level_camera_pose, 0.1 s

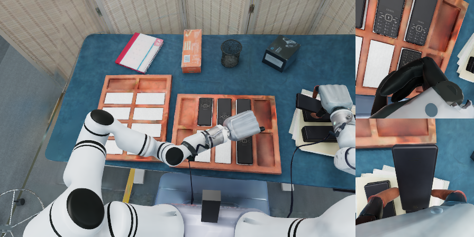R 402 778 406, -22 95 24, 20 -19 96, 54, tips -6 85 130, -14 134 147, -18 83 83, -33 84 73, -48 86 62. L 149 775 315, 22 97 10, 96 -24 17, 65, tips 12 82 131, 27 137 147, 33 80 94, 46 78 77, 62 74 66. Camera 889, -11 89 44, 99 12 0
R600695351478595524520481596054t500500500i500500500m500500500r500500500l500500500 L537694329522597510596476517065t500500500i500500500m500500500r500500500l500500500

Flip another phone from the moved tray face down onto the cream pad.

R608697352491598517516485598033 L538698324517597520598481509072i500499500
